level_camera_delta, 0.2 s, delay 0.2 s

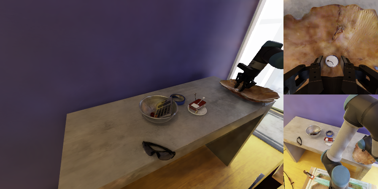R 668 416 726, -16 98 11, -5 -12 99, 36. Camera 452, -1 54 84, 100 2 0

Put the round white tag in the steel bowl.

R500502500500500500499
